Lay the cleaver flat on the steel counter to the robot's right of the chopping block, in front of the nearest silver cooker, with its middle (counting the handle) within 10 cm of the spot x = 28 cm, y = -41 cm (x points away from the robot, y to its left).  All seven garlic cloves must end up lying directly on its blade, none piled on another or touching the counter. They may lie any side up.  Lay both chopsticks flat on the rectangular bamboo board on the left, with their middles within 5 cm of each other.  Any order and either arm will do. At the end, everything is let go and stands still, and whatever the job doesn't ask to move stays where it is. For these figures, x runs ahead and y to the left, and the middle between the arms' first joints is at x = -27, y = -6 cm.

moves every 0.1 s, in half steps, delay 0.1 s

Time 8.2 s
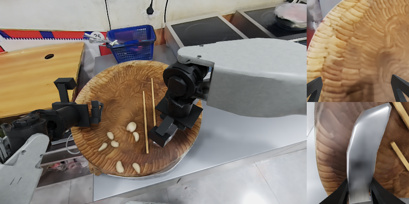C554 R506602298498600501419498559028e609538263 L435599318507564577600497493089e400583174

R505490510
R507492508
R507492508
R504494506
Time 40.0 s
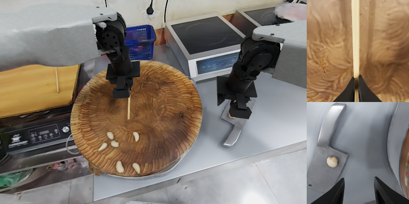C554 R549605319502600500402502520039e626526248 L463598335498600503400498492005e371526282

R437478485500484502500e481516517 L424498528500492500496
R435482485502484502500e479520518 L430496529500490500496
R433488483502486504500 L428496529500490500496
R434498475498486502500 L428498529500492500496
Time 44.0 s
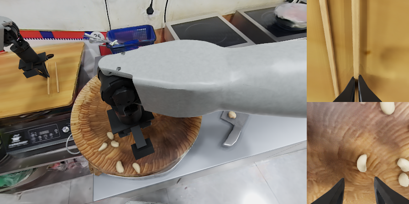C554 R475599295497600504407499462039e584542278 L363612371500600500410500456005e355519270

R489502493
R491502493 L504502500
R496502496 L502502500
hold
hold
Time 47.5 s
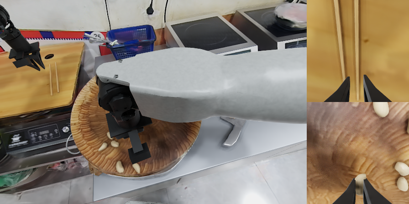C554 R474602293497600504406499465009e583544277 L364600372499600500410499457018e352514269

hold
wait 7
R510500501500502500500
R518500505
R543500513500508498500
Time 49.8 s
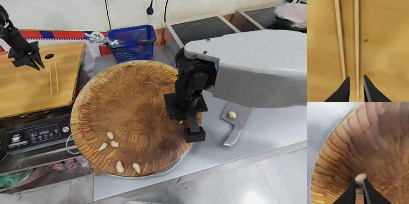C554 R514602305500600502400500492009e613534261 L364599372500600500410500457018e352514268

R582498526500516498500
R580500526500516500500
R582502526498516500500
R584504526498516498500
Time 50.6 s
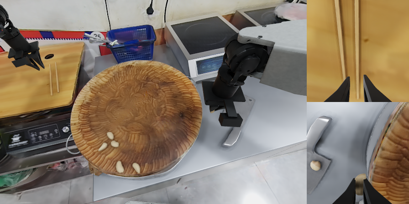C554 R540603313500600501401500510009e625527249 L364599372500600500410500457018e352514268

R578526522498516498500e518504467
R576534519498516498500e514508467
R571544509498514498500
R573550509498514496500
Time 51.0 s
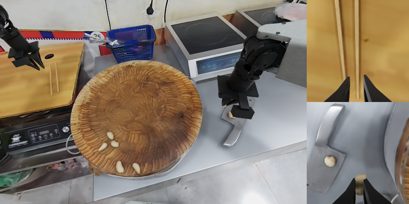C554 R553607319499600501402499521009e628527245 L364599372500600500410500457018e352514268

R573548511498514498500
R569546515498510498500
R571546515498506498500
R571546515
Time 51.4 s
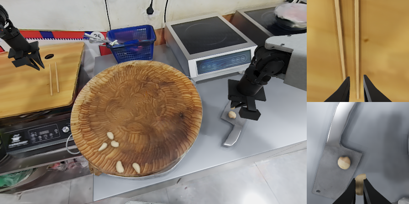C554 R564616323499600501404499527009e629528242 L364599372500600500410500457018e352514268

R571546511
R569546509
R565546509
R555546506
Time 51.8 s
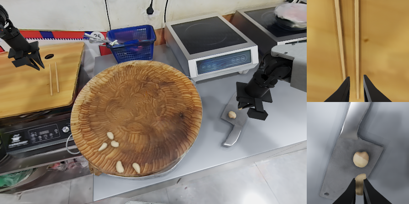C554 R575624326499600501404499527009e629529241 L364599372500600500410500457018e352514268

R544546505
R524546500
R514544497
R496538496
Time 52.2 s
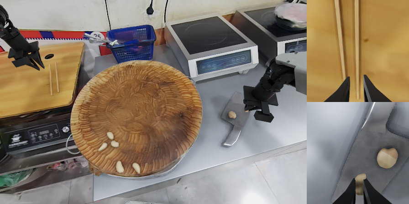C554 R584631327501600501404500529009e629530240 L364599372500600500410500457018e352514268

R490532497
R490524499
R496518498
R496512498500498500517
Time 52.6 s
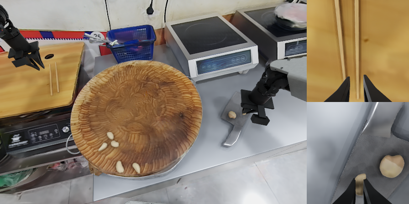C554 R583635327500600500404500529009e628532241 L364599372500600500410500457018e352514268

R496508498500498500517
R496506496500498500511
R496506496e499492510
R496496496e503486510
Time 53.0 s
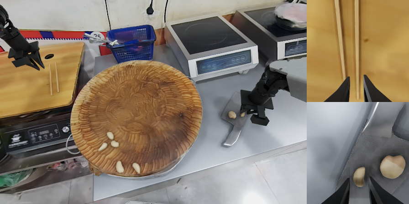C554 R583636326500600500404500528025e628532241 L364599372500600500410500457018e352514268

R498480502
R495442514
R495422514
R494426506
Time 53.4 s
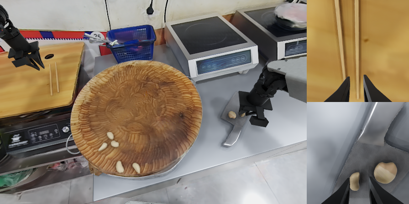C554 R580632326500600499403500526025e628530242 L364599372500600500410500457018e352514268

R500438502
R504466500
R504486500
R510496497
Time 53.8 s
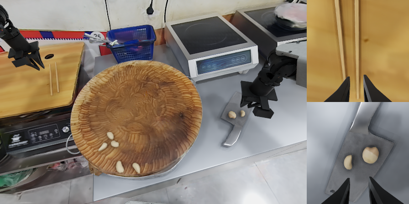C554 R577622327500600500403500526025e630526241 L364599372500600500410500457018e352514268

R510500497
R512500497
R512500495
R510498497
R506498502
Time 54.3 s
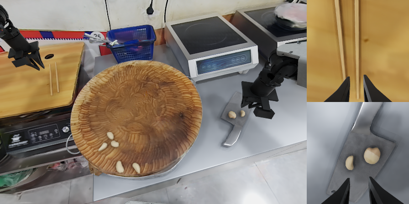C554 R579622327500600500404500527025e631526241 L364599372500600500410500457018e352514268

hold
hold
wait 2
R483486491
R469472484
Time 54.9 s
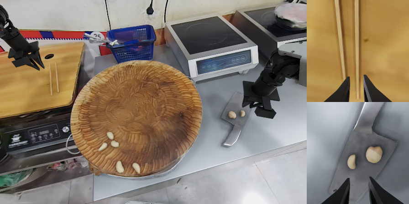C554 R579622327500600500404500527025e631525241 L364599372500600500410500457018e352514268

R442450470
R429436463
R427436461500492500511
R433442467502484500510
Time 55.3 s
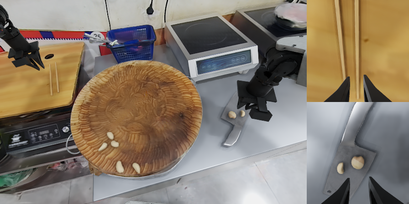C554 R567613319501600499404501526027e632524240 L364599372500600500410500457018e352514268

R442454472502480500506
R444462472502480500500
R444472470500480500500
R436476469500478502500
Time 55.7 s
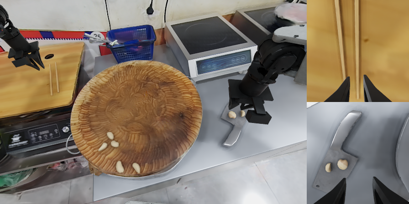C554 R555603313501600500401501514035e632522242 L364599372500600500410500457018e352514268

R432484469502478502500
R423490467502478502500
R421496466500476502500
R421498468500476502500e474532524
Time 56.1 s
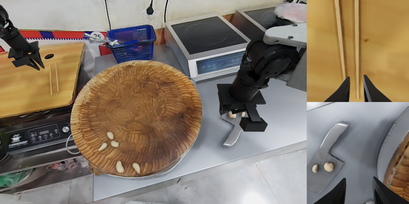C554 R545601307500600501400500502035e630523244 L364599372500600500410500457018e352514268

R423502467502476500500e472534524
R421506460500478502500
R421506458500476502500
R423504461500476502500
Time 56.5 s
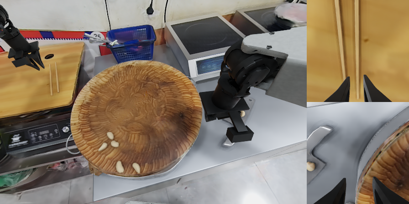C554 R533600302500600502401500488035e626528248 L364599372500600500410500457018e352514268

R423502463500478502500
R421502462500478502500
R421502462500476502500
R421502462500476502500
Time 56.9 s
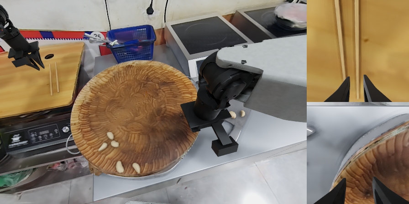C554 R520600295500600502403500475035e620532254 L364599372500600500410500457018e352514268

R423500461502476502500
R423500461502476502500
R421500460500476502500
R421500462500478502500
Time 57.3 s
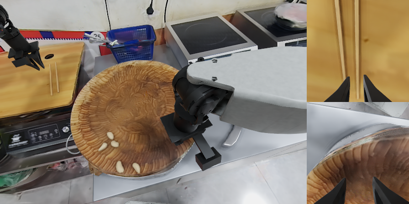C554 R507601288499600503408500461035e612536260 L364599372500600500410500457018e352514268

R421500462500478504500
R423500461500476504500
R425500459500476502500
R425500461500478502500
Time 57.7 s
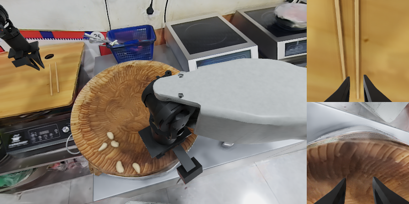C554 R495601282498600502414500449035e603541266 L364599372500600500410500457018e352514268

R446498474500484502500
R454498477500488502500
R458500479502490502500
R456502477500488502500
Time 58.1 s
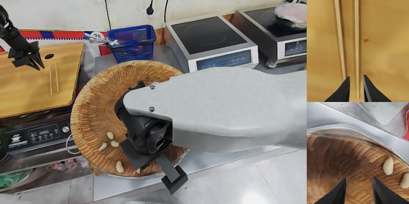C554 R485601276498600503420500440035e595544270 L364599372500600500410500457018e352514268

R460500479500490502500e465504521
R469500486500494500500e471502518
R473498490
R473496494
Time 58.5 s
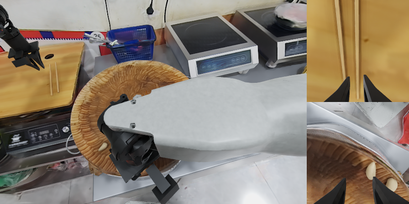C554 R481602272498600502423499436035e590545272 L364599372500600500410500457018e352514268

R475496492
R477498492
R477500490
R481500491
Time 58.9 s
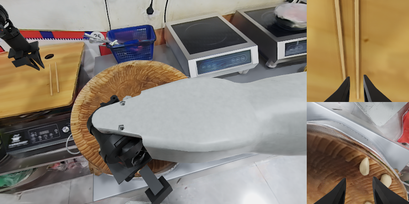C554 R478601272498600502423500436035e587546274 L364599372500600500410500457018e352514268

R485498493
R490500497
R492500497
R492500497
R492500495
R494500496
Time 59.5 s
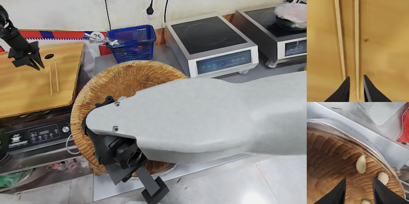C554 R476601271497600503423500436035e586546274 L364599372500600500410500457018e352514268

R496500498
hold
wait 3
R502510500
R502520498500502502500
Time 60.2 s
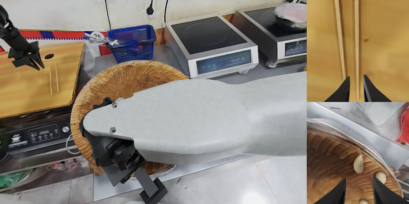C554 R475602271497600502423499436035e585547274 L364599372500600500410500457018e352514268

R504534498
R506544498
R508538499
R506526500e506522477
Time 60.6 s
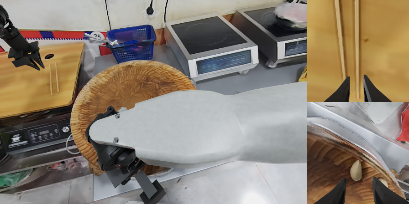C554 R475607271496600503423499437035e585550272 L364599372500600500410500457018e352514268

R504514502500502502492e507518479
R506514500500502502492
R510508503500502498474
R512506505500502498479
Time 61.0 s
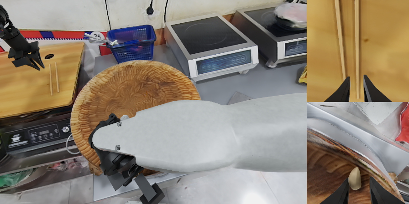C554 R474610270495600503423498436021e585553269 L364599372500600500410500457018e352514268

R510504505500502498492
R510502505
R509488507
R508474505
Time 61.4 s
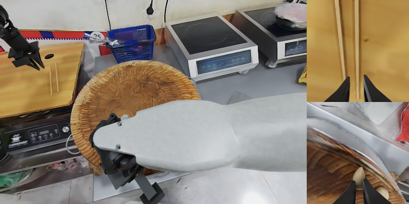C554 R474610270495600502423498437009e585552270 L364599372500600500410500457018e352514268

R508462503
R504450506
R505466508
R507488508
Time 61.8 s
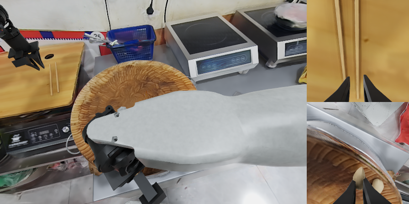C554 R474604270496600502423498436009e585550271 L364599372500600500410500457018e352514268

R506500504
R506502504
R506500504
R506500502
R506502502
R504502500
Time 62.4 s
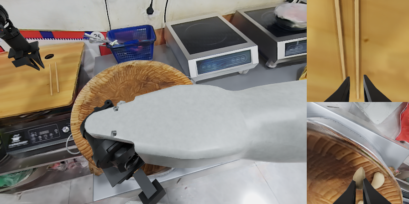C554 R475602271496600502422498437009e585549272 L364599372500600500410500457018e352514268

hold
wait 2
R508500505500502500500
R517500511500506500500
R538500523500512500500
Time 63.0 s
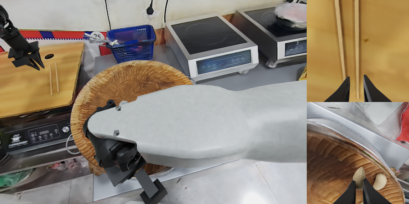C554 R477603271497600502421499438009e588549271 L364599372500600500410500457018e352514268

R550498532500516500500
R561498540500518500500
R565498543500520500500
R565498541500520498500
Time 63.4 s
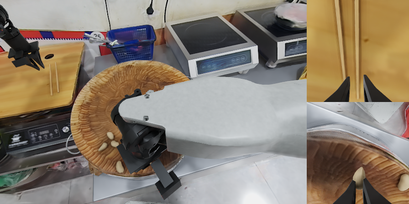C554 R487603278497600502415498448009e597546267 L364599372500600500410500457018e352514268

R565498541500520498500
R561498542500520500500
R563498544500520498500
R567498543500520498500
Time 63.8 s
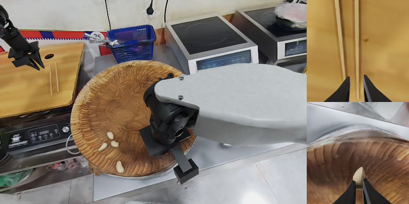C554 R499603285498600502409499459009e606541262 L364599372500600500410500457018e352514268

R565498545500520500500
R565498545500520498500
R567500545500520498500
R563498544500520500500
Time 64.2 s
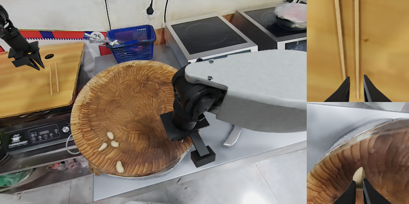C554 R509603292498600502405499470009e613538258 L364599372500600500410500457018e352514268

R565498543500522500500
R567498543500522498500
R565498543500520498500
R565498543500520498500
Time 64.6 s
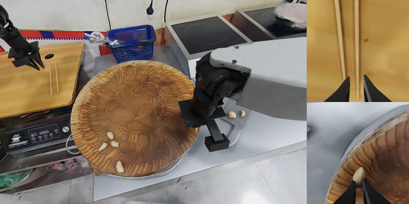C554 R523603301499600502401499485009e620533253 L364599372500600500410500457018e352514268

R565498545500520500500
R565500545500520500500
R565502543500520498500
R563506542500520498500
